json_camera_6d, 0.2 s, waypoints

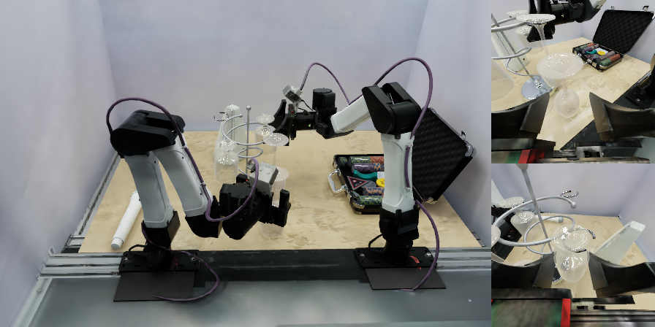R 63 -94 1226, -100 6 -4, -7 -57 82, 67. L 71 92 1033, 52 -44 74, 85 29 -43, 88. Camera 761, 1 -85 -53
{"right": {"position": [0.063, -0.094, 1.226], "rotation": [-0.024, -0.819, -0.573, -0.069, -0.571, 0.818], "gripper": 0.067}, "left": {"position": [0.071, 0.092, 1.033], "rotation": [0.029, -0.851, -0.524, 0.855, 0.293, -0.429], "gripper": 0.088}}

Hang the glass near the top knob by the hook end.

{"right": {"position": [0.070, -0.106, 1.226], "rotation": [-0.031, -0.826, -0.562, -0.077, -0.559, 0.826], "gripper": 0.056}, "left": {"position": [0.049, 0.078, 1.009], "rotation": [0.082, -0.830, -0.551, 0.865, 0.334, -0.374], "gripper": 0.088}}
